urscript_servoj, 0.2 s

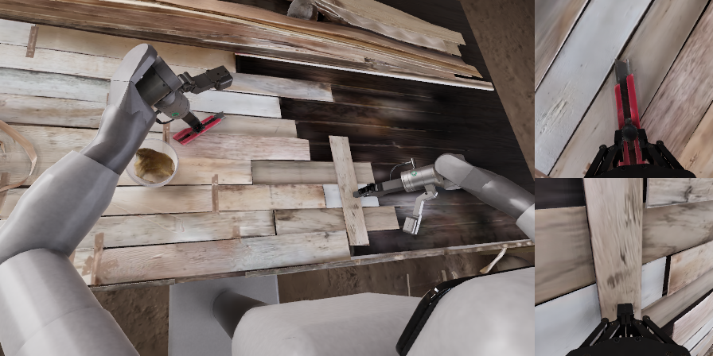R joints 88 75 -123 -88 -69 -51 -19, 328 -311 18, -1 57 -82, -1 82 57, 0. L joints -47 35 47 -81 -3 61 -58, 520 158 43, 24 -35 -91, -81 -58 1, 18. Camera 145 195 701, 31 -30 -90, -8 -95 29
servoj([1.5281, 1.3153, -2.1516, -1.5274, -1.1957, -0.8919, -0.3375]) # right
rq_move(255) # right
servoj([-0.8153, 0.6044, 0.8119, -1.4111, -0.0586, 1.0664, -1.0062]) # left
rq_move(191) # left

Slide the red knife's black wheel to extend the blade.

servoj([-0.8063, 0.5920, 0.8117, -1.3954, -0.0569, 1.0539, -0.9931]) # left
rq_move(255) # left
